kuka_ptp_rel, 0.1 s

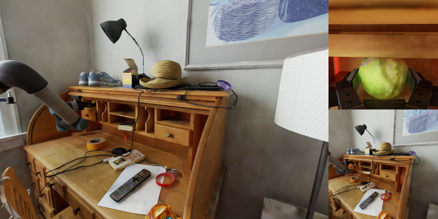R joints -162 -39 90 -231 -103 0, 756 323 279, 100 8 0, 8 -100 0, 59. Camera 124 -753 444, 83 52 -18, 53 -85 1

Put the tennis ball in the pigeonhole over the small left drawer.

PTP_REL {A1 -0.06, A2 0.12, A3 -0.20, A4 0.08, A5 0.06, A6 0.00}
GRIP(19.5)
